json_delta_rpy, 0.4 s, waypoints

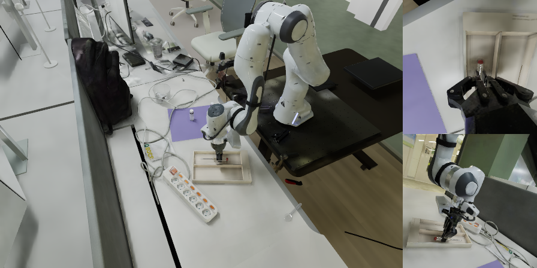R 455 80 18, -10 4 -99, 42 91 0, 14. Camera 826 691 1018, -26 -60 -75, -92 40 0

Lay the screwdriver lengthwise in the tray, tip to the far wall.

{"arm": {"position": {"x": 0.1, "y": -0.1, "z": 1.1}, "rotation": {"roll": 0.3, "pitch": -0.4, "yaw": 0.6}, "grip": 0.34}}
